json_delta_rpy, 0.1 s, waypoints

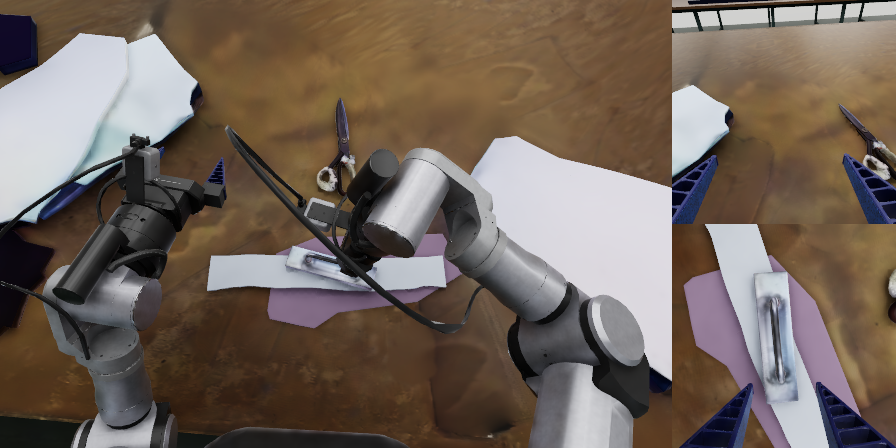R 425 -49 141, 13 30 -94, 96 -29 4, 53. L 541 226 249, 96 -13 -26, -14 -99 -3, 103. Camera 165 -38 840, 41 2 -91, 4 -100 0

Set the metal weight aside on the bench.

{"right": {"position": {"x": 0.3, "y": 13.0, "z": -4.7}, "rotation": {"roll": -2.0, "pitch": 1.6, "yaw": 2.4}, "grip": 0.49}}
